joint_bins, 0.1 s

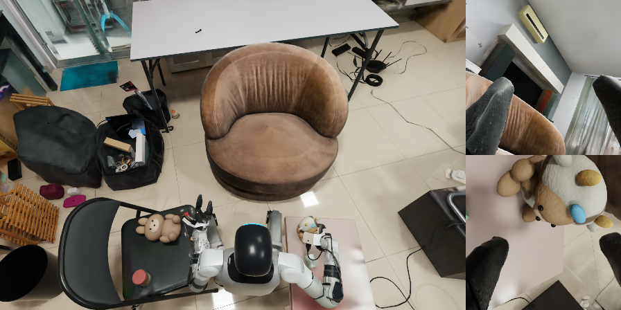R joints 31 -51 -27 -15 -30 -10 59, 190 -334 462, 49 0 -87, 87 -7 49, 74. L joints 14 18 -2 -16 -70 -30 -41, 255 196 656, 69 -15 71, -59 -69 42, 61. Camera -171 46 1637, 56 3 -82, 5 -100 -1

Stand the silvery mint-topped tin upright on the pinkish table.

137 139 125 126 130 127 122 254 128 128 128 128 128 128 128 209
